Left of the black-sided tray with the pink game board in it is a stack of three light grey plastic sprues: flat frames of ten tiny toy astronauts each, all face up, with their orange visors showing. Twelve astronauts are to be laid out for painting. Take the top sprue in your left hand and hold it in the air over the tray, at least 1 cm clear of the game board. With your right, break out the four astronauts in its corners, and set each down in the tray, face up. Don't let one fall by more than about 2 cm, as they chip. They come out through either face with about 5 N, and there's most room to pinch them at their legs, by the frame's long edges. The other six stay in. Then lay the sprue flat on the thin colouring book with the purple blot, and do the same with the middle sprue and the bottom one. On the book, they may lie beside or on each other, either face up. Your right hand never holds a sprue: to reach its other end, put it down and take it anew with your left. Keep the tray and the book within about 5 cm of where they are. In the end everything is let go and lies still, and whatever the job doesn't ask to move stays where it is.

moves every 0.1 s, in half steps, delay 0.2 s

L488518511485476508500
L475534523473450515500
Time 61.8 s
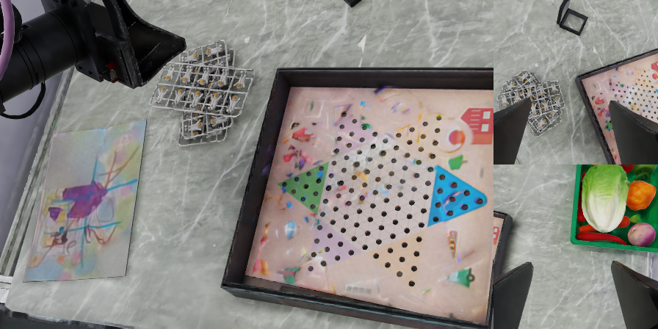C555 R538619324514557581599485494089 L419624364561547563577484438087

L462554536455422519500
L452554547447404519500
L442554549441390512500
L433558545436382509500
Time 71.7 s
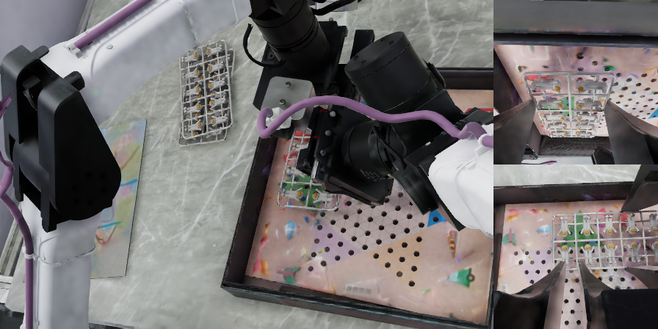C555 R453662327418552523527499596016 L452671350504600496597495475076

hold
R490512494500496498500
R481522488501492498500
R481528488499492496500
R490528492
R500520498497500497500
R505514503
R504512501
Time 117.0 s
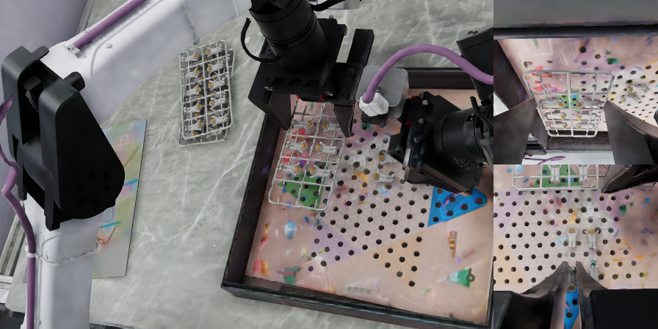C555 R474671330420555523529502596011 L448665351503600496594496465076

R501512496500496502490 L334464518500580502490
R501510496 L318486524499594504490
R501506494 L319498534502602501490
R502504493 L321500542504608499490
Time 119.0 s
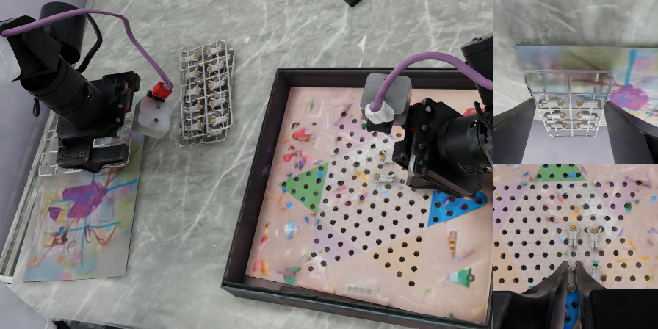C555 R474673329419554522527502596011 L368674362492600499495498400076

L509526496493498496490
L509524494493498496490
L507516496495498495490
L506506499
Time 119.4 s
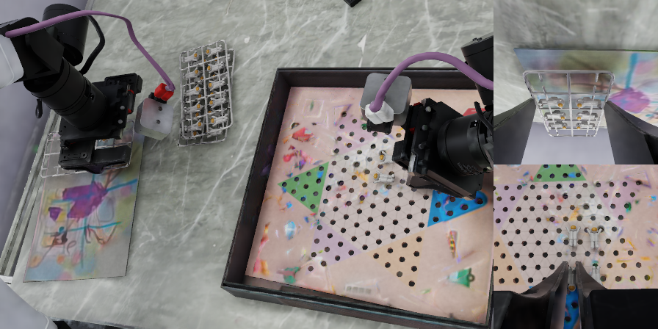C555 R474673329419554522527502596010 L368677362492600496495495400076

L506498501
L504498501
hold
hold
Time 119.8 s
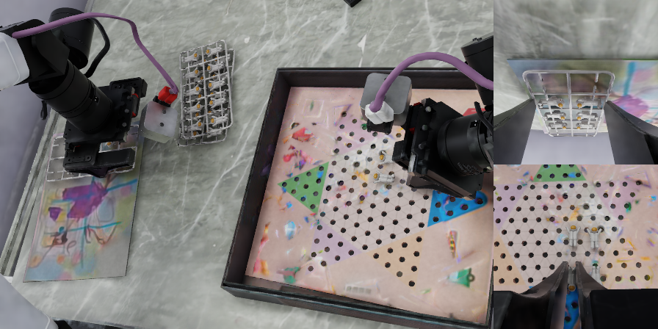C555 R474673329419554522527502596010 L369678362494600495495495400076

hold
hold
hold
hold
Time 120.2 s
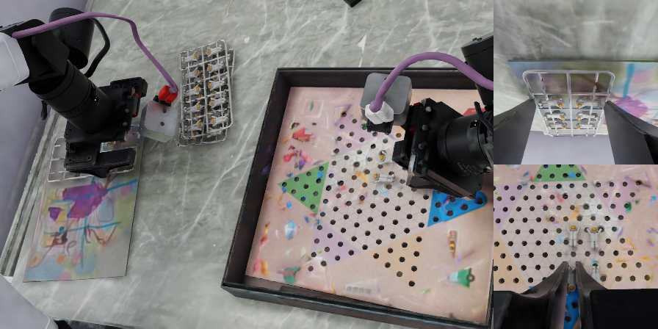C555 R474673329419554522527502596010 L369678362495600495495495400076

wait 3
R502502500498500500514 L499496502500500502514
R500502500498500500509 L499496502500500502512
R500502500500500500508 L499498502500500502511
hold
hold
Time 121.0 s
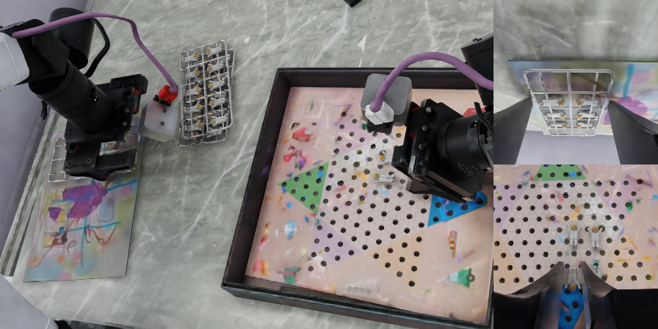C555 R475674329419554522527502596020 L369678362495600495495495400087

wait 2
R500490502 L501490504504500499500
R499482504504500501500 L501482504506500499500
R498470507509500502500 L499470506508500500500
R498460509513500503500 L500460508512500499500
R498448509513500503500 L502438510510484500500
R498436509511500502500 L506422509508468498500
R499438506509500502500 L535432526503432497500
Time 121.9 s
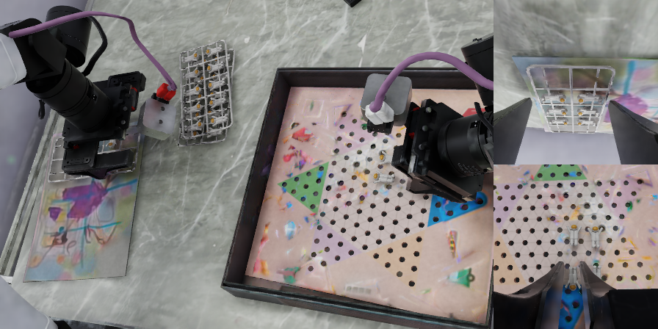C555 R474672329419554522527501596020 L369675362495600498497498400087

R499442506 L563450538499404494500
R498448509506500501500 L589478544494382491500
R498454511506500501500 L604512538487370489500
R498460511507500502500 L604522528485364487500
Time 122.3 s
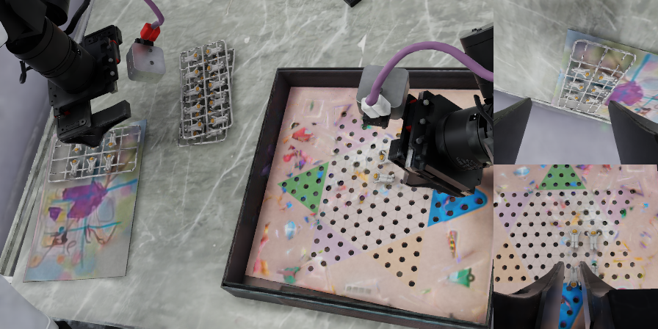C555 R475667329418553523527501596020 L375663373497600504532505405087

R498466511507500502500 L602516529486360487500
R497466511509500502500 L603506534493360487500
R497466513509500502500 L606506536493360487500
R497466513509500502500 L600514529493370487500
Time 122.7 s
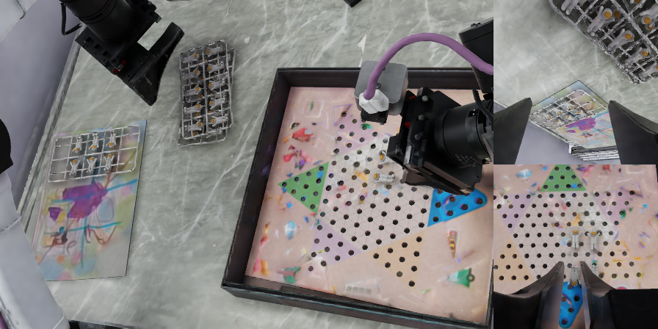C555 R475667328419554522527501596020 L391665384502600503586500449087

R497468513509500502500 L592524523491380490500
R498478509506500501500 L565540503490412492500
R499492502 L542550496491440496500
L523546486489466498500
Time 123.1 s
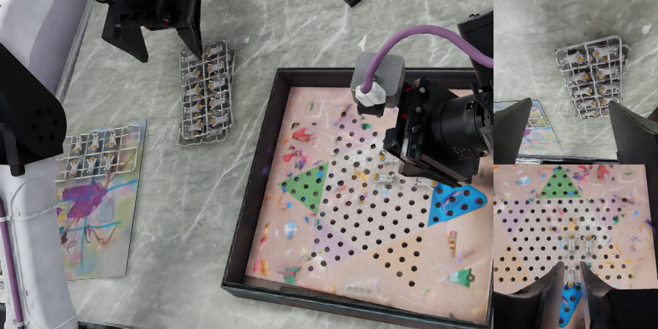C555 R474662330418552525527497596020 L403667390504600505600496499087

R500506498 L515542492494482499500
R500504500 L514536497496492499500
R500504500 L512536497496496499500
R500504500 L512530499
